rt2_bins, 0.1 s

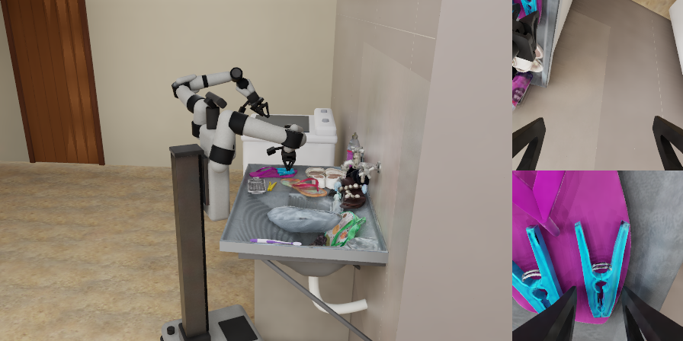R 443 91 28, 3 10 -99, 36 93 10, 37. L 395 276 262, 53 -16 -83, 10 99 -13, 89. Base. Camera -534 -1819 792, 36 87 -34, 92 -39 0

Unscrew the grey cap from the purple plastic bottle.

0 130 128 134 129 126 128 147 130 123 124 127 128 124 2 128 128 128
